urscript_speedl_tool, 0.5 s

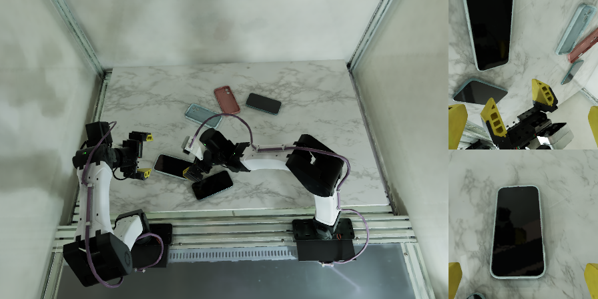R -137 895 417, -74 64 21, 30 4 95, 93. L -263 805 397, 44 77 46, 10 -55 83, 92. Camera 985, -2 89 46, 100 2 0

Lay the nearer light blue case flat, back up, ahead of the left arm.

speedl(in_tool([0.002, -0.005, -0.001, 0.03, 0.01, 0.01]), a=5) # right
rq_move(0) # right
speedl(in_tool([0.000, 0.000, 0.001, 0.00, 0.00, 0.00]), a=5) # left
rq_move(0) # left
